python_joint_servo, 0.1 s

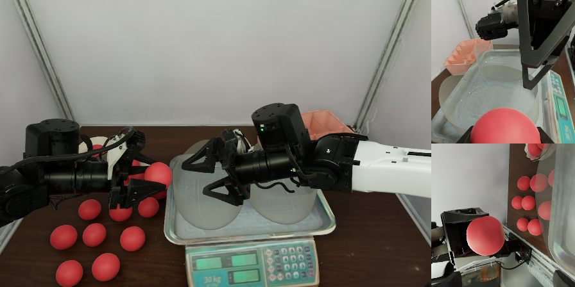R joints 59 91 74 -9 -19 74, 206 43 267, 17 89 -41, 5 -43 -90, 81. L joints -37 58 45 -8 32 20, 216 126 261, 31 -90 -31, -95 -28 -12, 53. Camera -162 14 657, 77 -1 -64, -1 -100 0
right.servo_j([1.029, 1.583, 1.296, -0.165, -0.325, 1.293])
right.gripper.move(0.081)
left.servo_j([-0.647, 1.021, 0.780, -0.133, 0.557, 0.345])
left.gripper.move(0.053)

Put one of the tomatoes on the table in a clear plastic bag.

right.servo_j([1.039, 1.585, 1.330, -0.134, -0.338, 1.304])
right.gripper.move(0.080)
left.gripper.move(0.050)
